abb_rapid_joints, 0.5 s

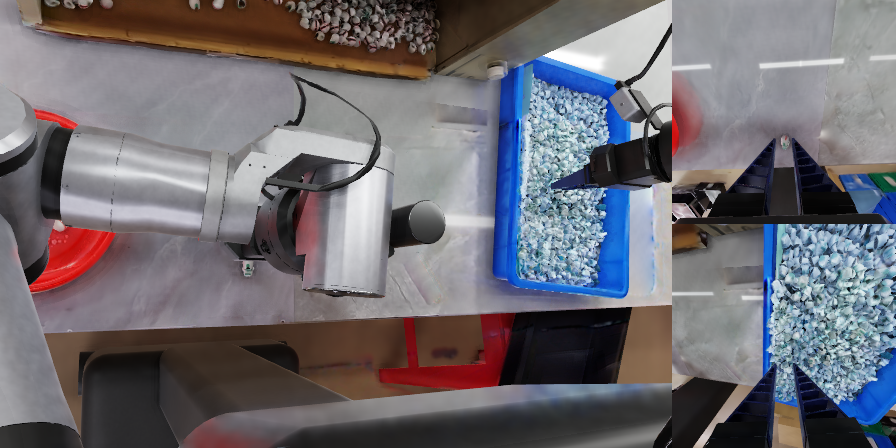R joints -20 -81 19 -89 -93 82 -87, 292 -435 107, -1 19 -98, 4 -98 -19, 25. L joints -56 27 -71 -117 52 98 -5, 199 19 42, 3 0 -100, -3 -100 -1, 25. Camera 155 200 715, 10 -40 -91, -1 -92 40
T_ROB_R: MoveAbsJ [-19.9,-81.4,18.9,-88.9,-93.0,81.7,-87.0], vmax, fine, tool0;
T_ROB_R: g_MoveTo 24.6;
T_ROB_L: MoveAbsJ [-56.4,27.2,-70.5,-117.4,52.5,98.3,-5.0], vmax, fine, tool0;
T_ROB_L: g_MoveTo 25.3;

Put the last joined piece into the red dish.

T_ROB_R: MoveAbsJ [-18.9,-79.5,16.5,-90.1,-93.4,82.9,-86.0], vmax, fine, tool0;
T_ROB_R: g_MoveTo 25.7;
T_ROB_L: MoveAbsJ [-57.9,27.4,-73.7,-119.4,54.0,96.7,-8.0], vmax, fine, tool0;
T_ROB_L: g_MoveTo 25.5;
